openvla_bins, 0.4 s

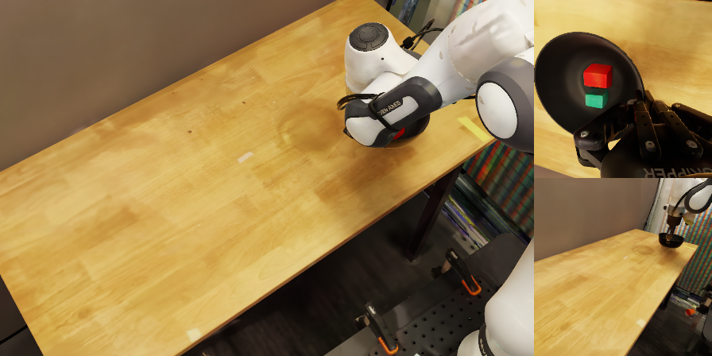R 225 -101 1383, 15 42 89, -70 68 -21, 4. Camera 1181, 0 -56 -83

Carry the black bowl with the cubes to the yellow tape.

150 106 147 129 137 142 0
